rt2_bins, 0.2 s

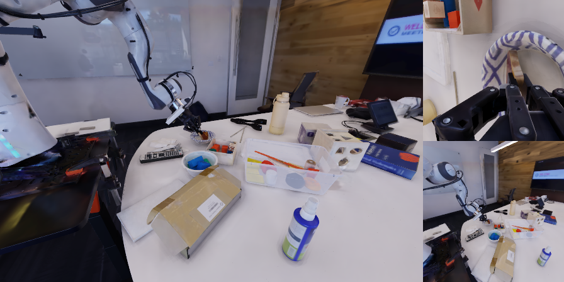R 622 202 56, 51 -44 -74, -57 48 -67, 11. Camera 359 -603 454, 34 82 -47, 92 -38 0

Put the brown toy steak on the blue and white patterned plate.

0 128 128 128 128 128 128 254
